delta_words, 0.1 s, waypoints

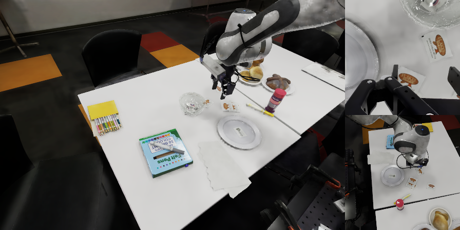R 246 526 670, 0 100 -1, -36 0 93, 72. Camera 618, 5 71 70, 100 -7 0

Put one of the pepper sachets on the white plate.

R right 18 down 3 away 3 cw 9 open 1
